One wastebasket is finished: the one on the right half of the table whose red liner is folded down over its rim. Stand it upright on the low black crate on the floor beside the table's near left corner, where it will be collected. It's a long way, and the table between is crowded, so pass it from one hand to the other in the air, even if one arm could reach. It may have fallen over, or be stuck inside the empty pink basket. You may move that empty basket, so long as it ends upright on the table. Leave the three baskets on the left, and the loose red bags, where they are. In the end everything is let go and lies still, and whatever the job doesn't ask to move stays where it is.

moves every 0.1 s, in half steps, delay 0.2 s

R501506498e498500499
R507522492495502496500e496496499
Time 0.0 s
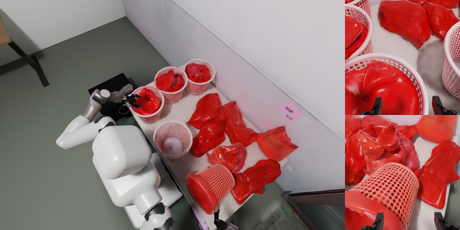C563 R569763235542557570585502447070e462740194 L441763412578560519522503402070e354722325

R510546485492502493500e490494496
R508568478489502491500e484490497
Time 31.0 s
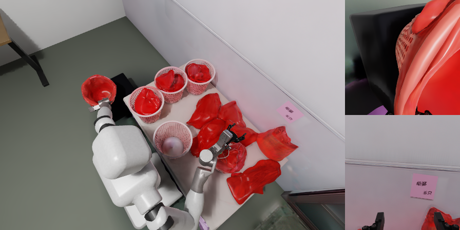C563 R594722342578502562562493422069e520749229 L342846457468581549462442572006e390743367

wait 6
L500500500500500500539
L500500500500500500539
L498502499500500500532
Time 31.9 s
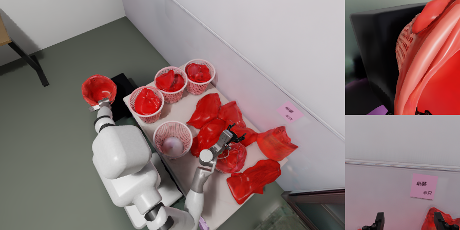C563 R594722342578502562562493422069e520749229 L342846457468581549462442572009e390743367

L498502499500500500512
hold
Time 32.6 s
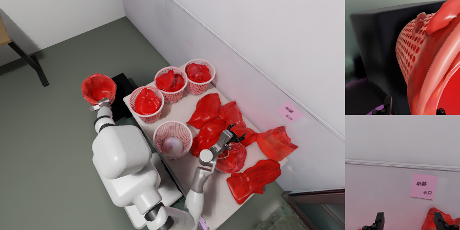C563 R594722342578502562562493422069e520749229 L342846457468581549463442572044e390743367

L489476519500500500517
L489476519
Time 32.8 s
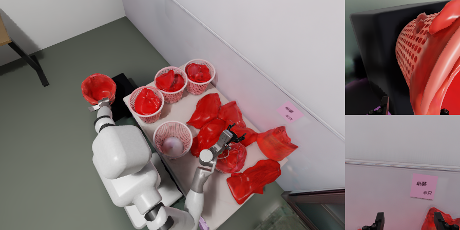C563 R594722342578502562562493422069e520749229 L341845458468581549462442572059e390743367

L492484512
L492486512
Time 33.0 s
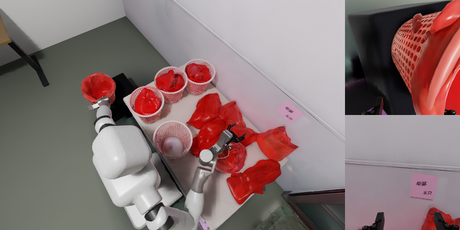C563 R594722342578502562562493422069e520749229 L340843460468581549463442572069e389742368

L491482513
L489476519
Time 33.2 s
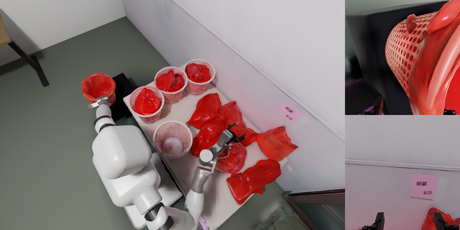C563 R594722342578502562562493422069e520749229 L339841461468581549463442572069e389741370

L489478519
L494486513
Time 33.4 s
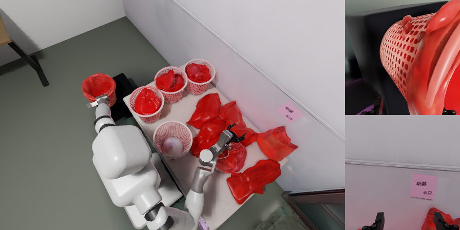C563 R594722342578502562562493422069e520749229 L338839463468581549463442572069e388740371

L503484500
L509480489
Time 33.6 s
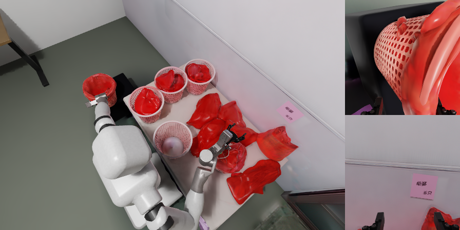C563 R594722342578502562562493422069e520749229 L337838464468581549462442572069e388739372

L505476485
L503474484
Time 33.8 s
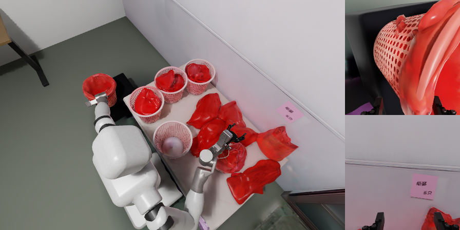C563 R594722342578502562562493422069e520749229 L338836464469582549462442572069e387740369

L505474485
L503480487
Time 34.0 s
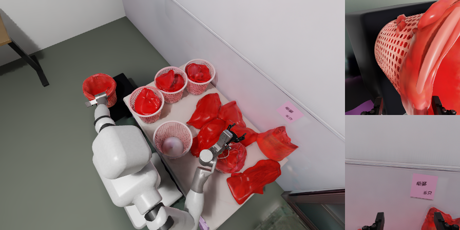C563 R594722342578502562562493422069e520749229 L339834462469582549462442572069e387743364

L503480487
L505476485
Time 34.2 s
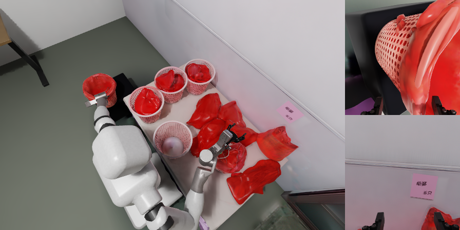C563 R594722342578502562562493422069e520749229 L340831461469581549463442572069e386745360

L505474485
L505474485
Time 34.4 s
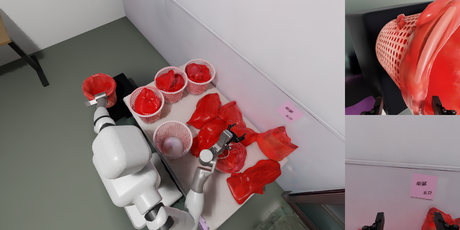C563 R594722342578502562562493422069e520749229 L341829459469581549462442572069e385746357

L504474483
L503480487
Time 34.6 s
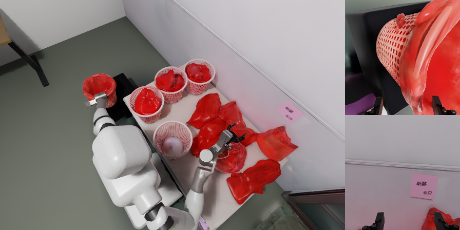C563 R594722342578502562562493422069e520749229 L342827458469581549462442572069e385747355

L498490493
L495498496
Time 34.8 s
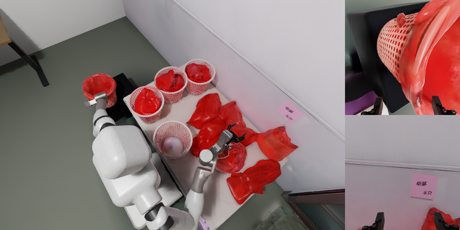C563 R594722342578502562562493422069e520749229 L343825457469581549462442572069e385748352

L495500496
L497500497
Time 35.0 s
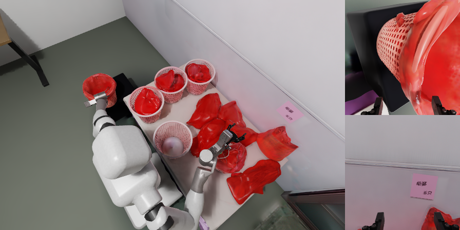C563 R594722342578502562562493422069e520749229 L343824457469581549463442572069e385748351

L497500497
L496500499
L496500499
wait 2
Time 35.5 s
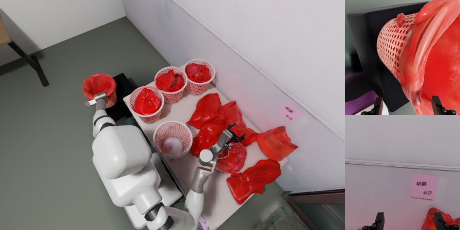C563 R594722342578502562562493422069e520749229 L343824457468581549462442572069e384748351

hold
hold
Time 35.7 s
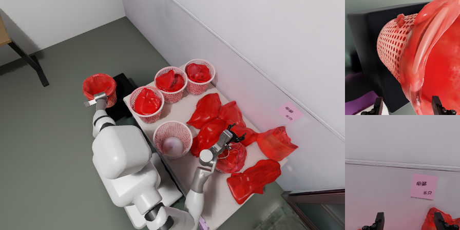C563 R594722342578502562562493422069e520749229 L343824456468581549462442572069e384748351

hold
hold
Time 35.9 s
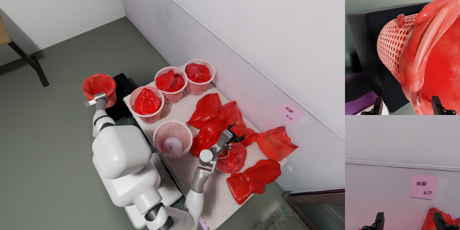C563 R594722342578502562562493422069e520749229 L343824456468581549462442572069e384748351

hold
hold
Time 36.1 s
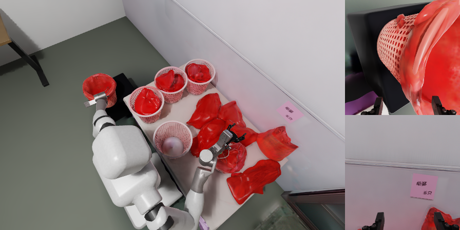C563 R594722342578502562562493422069e520749229 L343824456468581549462442572069e384748351

hold
hold
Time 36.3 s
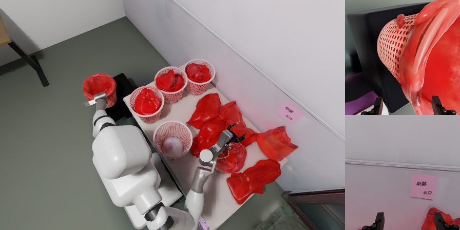C563 R594722342578502562562493422069e520749229 L342824456468581549462442572069e384748351

hold
hold
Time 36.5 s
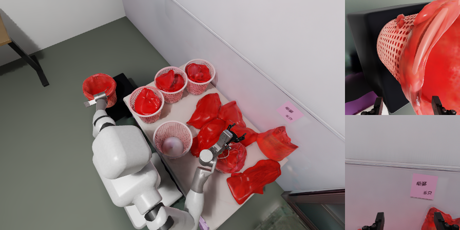C563 R594722342578502562562493422069e520749229 L342824456468581549462442572069e384748351

hold
hold
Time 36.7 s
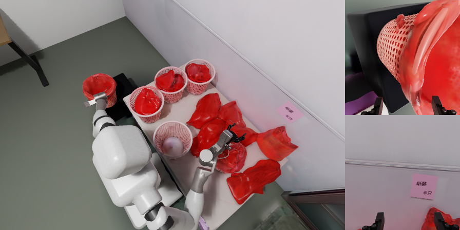C563 R594722342578502562562493422069e520749229 L342824456468581549462442572069e384748351

done
